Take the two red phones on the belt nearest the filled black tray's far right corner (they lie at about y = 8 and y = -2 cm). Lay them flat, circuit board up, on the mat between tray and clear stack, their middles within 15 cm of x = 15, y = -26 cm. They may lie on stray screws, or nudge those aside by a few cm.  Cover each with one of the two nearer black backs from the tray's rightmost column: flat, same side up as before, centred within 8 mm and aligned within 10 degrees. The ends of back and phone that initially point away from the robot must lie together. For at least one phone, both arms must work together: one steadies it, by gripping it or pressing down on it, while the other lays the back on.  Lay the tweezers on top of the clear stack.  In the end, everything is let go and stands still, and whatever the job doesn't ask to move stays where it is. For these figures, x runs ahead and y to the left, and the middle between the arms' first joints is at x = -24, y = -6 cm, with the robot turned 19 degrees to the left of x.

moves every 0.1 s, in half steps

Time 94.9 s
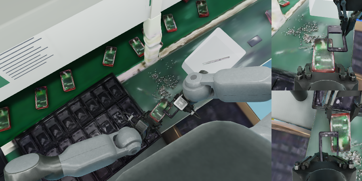C570 R553757317499600500427499569008e629630303 L527764311547570554575500434060e415682242

R496504495 L534504473500510500490
R495506493 L523516481
R493508492 L521526484
R494508490 L520530481
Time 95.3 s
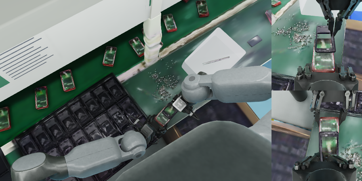C570 R552758316499600500427499569008e628630304 L533767307549570552573500432060e418684242

R495506493 L511524488
R493508489 L505512496
R489512487
R490512485
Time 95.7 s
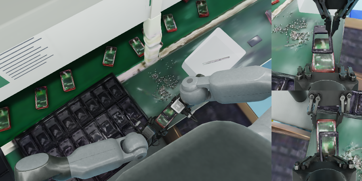C570 R550760314499600500427499569008e626630306 L533769306549570552573500432060e420685242

R494508490
R495506493
R495506493
R493508492
